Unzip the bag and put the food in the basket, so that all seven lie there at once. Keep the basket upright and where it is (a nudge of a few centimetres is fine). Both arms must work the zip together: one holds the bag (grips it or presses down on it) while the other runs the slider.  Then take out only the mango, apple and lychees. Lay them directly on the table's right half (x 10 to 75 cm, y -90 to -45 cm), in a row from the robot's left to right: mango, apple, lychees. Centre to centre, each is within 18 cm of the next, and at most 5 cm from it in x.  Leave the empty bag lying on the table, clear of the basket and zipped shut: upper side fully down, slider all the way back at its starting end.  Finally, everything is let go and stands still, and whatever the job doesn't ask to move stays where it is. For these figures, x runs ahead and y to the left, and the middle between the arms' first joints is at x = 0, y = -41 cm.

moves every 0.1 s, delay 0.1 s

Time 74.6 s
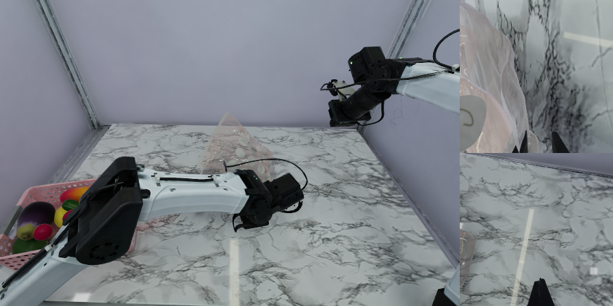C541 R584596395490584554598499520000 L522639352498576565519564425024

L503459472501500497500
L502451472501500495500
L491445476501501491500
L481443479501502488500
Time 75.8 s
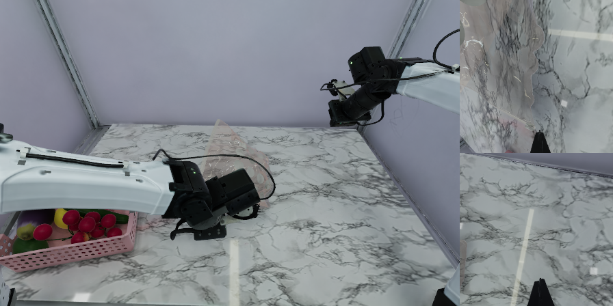C541 R584596395490584554598499520000 L494622333505584554514553416000

L481460518498511480500
L480463520498512481500
R488499494498501503500 L480463522498513481500
R475497489496503506500 L481463522498514481500
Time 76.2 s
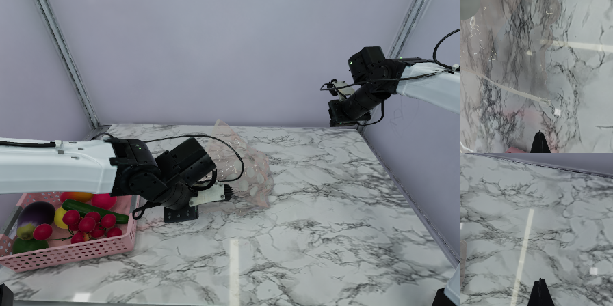C541 R584596395490584554598499520000 L483617337516587548514546412000

R464497485494504509500 L482464521499515481500
R457495481492505511500 L484465523498516481500
R456491482491507512500 L485468525498518480500
R461492484491508512500 L489470524499518481500
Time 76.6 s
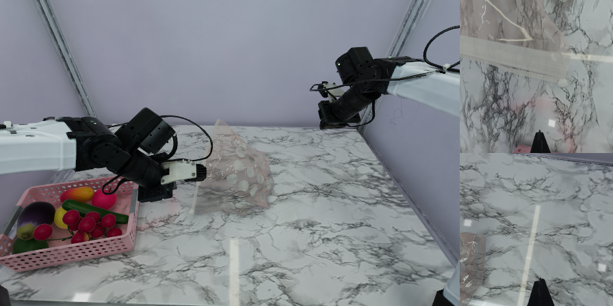C541 R574595391485585550598506519000 L472612344529587539513537408000

R461495483490509513500 L493471526499519481500
R460499480489509513500 L497470528499520481500
R462499481489508513500 L501469530499519481500
R459497481489508513500 L501472535499519481500
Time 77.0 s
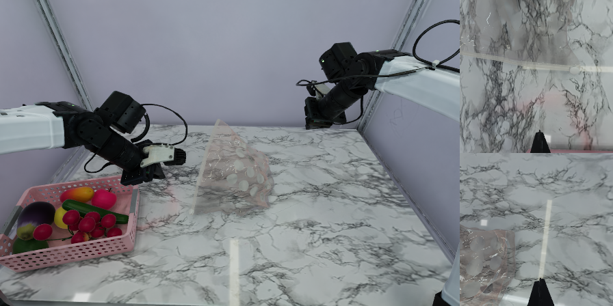C541 R561593387479587545598517513000 L464610352543586528508527404000

R458496481489508513500 L501475534498519481500
R461495482490508512500 L503475532498519482500
R460496481489508513500 L501476533498518482500
R461496481489509512500 L500476530498518482500
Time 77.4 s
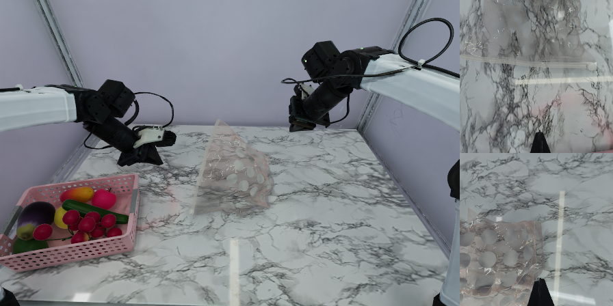C541 R549592382471587540596528507000 L460610364556581515500519402000

R463496483490509512500 L499476528498517482500
R473497487492507509500 L501477517500513485500
R478498489492506508500 L504478505501510488500
R482497492493506507500 L508477497503507491500
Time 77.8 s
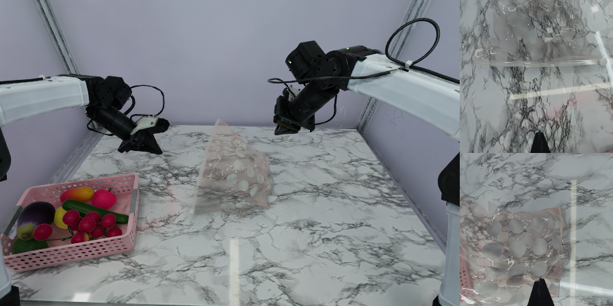C541 R538592377465587535593537500000 L457610373566575504491513401000

R482496493494505507500 L509474499505505492500
R481497491494504506500 L509476503506503493500
R483498492495503505500 L508477505506502493500
R486497494496503504500 L507479505506502494500
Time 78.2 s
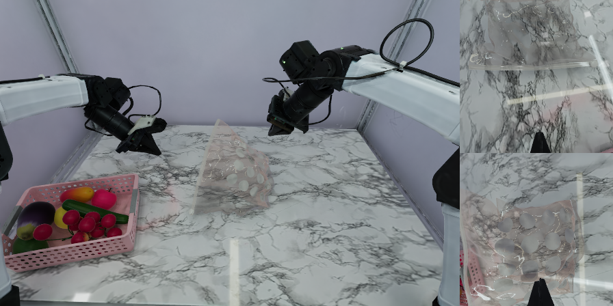C541 R533591375461586533590542494000 L458608372569573501488513402000

R488498494496503504500 L505484504505501496500
R489498495496503504500 L502489502503501498500
R489497495496502504500 L501493500
R490497496497502503500 L500494500
